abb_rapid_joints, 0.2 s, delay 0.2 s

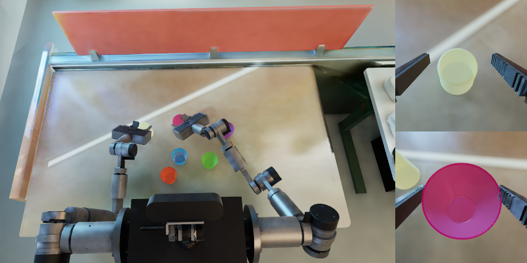R joints 139 -104 -119 -48 19 55 -5, 554 40 123, 54 42 -73, 58 -81 -4, 78. L joints -91 -113 101 -104 14 66 8, 536 230 112, 65 -21 -73, -25 -97 6, 73. Camera -23 -19 1367, 38 -2 -92, -3 -100 1
T_ROB_R: MoveAbsJ [139.2,-103.7,-119.5,-48.5,19.3,54.8,-4.6], vmax, fine, tool0;
T_ROB_R: g_MoveTo 78.5;
T_ROB_L: MoveAbsJ [-91.0,-113.1,101.3,-103.7,14.0,66.1,8.5], vmax, fine, tool0;
T_ROB_L: g_MoveTo 72.7;

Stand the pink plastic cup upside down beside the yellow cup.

T_ROB_R: MoveAbsJ [130.7,-98.3,-108.9,-66.1,30.6,61.4,0.3], vmax, fine, tool0;
T_ROB_R: g_MoveTo 67.8;
T_ROB_L: MoveAbsJ [-90.2,-112.9,95.3,-116.5,-8.8,73.7,8.5], vmax, fine, tool0;
T_ROB_L: g_MoveTo 80.0;
